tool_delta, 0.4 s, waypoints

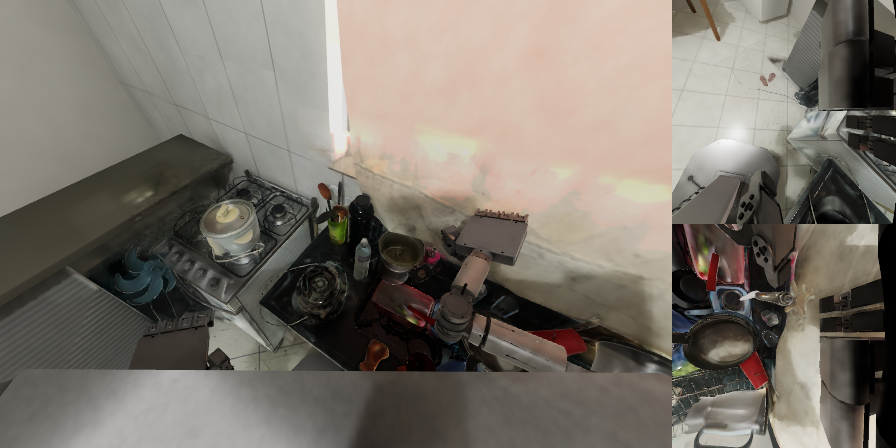R 417 577 385, 31 95 -6, -94 30 -14, 66, tips -106 -37 152, -136 -104 148, -117 -128 147, -51 -80 42, -34 -101 42. L -324 644 105, -12 97 -21, -86 0 52, 129, tips -106 23 157, -177 161 136, -153 183 138, -46 83 41, -29 103 40. Base. Camera 915, -1 76 66, 100 1 0

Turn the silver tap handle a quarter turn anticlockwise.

R499500503500500500496i501501500m501501500r500500499l500500500 L500500500500500500499t500501500i500500500m500500500r500500499l500500500 B500500500
